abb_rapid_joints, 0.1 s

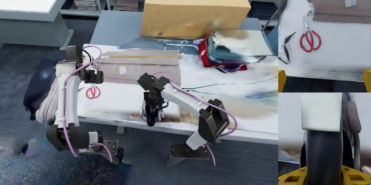R joints 46 90 71 -60 8 41, 234 -39 137, 22 4 -97, 8 -100 -2, 28. L joints 9 74 84 -73 4 8, 286 285 271, 46 0 -89, 0 -100 0, 92. Camera -164 12 926, 50 3 -87, 5 -100 0
T_ROB_R: MoveAbsJ [46.3,89.9,71.0,-60.3,7.8,40.7], vmax, fine, tool0;
T_ROB_R: g_MoveTo 28.4;
T_ROB_L: MoveAbsJ [9.2,74.1,84.0,-72.6,3.9,8.0], vmax, fine, tool0;
T_ROB_L: g_MoveTo 92.1;

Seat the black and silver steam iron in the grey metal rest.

T_ROB_R: MoveAbsJ [46.3,89.7,71.2,-60.9,10.5,40.7], vmax, fine, tool0;
T_ROB_R: g_MoveTo 0.0;
T_ROB_L: g_MoveTo 93.0;
